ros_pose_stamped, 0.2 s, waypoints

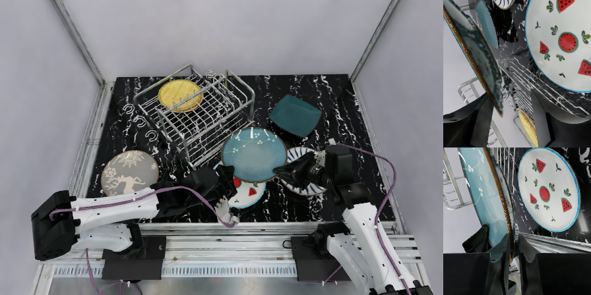R 200 -159 186, 59 59 -54, -35 -42 -84, 6. L 195 0 170, 43 -71 -56, -28 49 -83, 44. Camera -169 11 963, 50 1 -86, 0 -100 -1
right_pose: {position: {x: 0.2004, y: -0.1585, z: 0.1863}, orientation: {x: -0.821, y: 0.315, z: -0.195, w: 0.436}}
right_gripper: {position: 0.0059}
left_pose: {position: {x: 0.1948, y: 0.0001, z: 0.1696}, orientation: {x: -0.232, y: 0.854, z: -0.449, w: 0.127}}
left_gripper: {position: 0.0439}

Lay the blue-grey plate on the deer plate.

right_pose: {position: {x: 0.2091, y: -0.1575, z: 0.1981}, orientation: {x: -0.812, y: 0.299, z: -0.223, w: 0.448}}
right_gripper: {position: 0.0000}
left_pose: {position: {x: 0.1939, y: -0.0031, z: 0.1726}, orientation: {x: -0.227, y: 0.852, z: -0.455, w: 0.126}}
